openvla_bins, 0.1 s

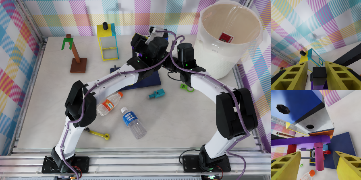R 108 -153 967, -57 -37 73, 69 26 67, 58. L 24 -231 887, -25 -75 62, 82 17 54, 30. Camera 948, -1 -50 -87

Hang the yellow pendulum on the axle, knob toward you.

128 128 128 128 128 128 161 128 128 128 128 128 128 86
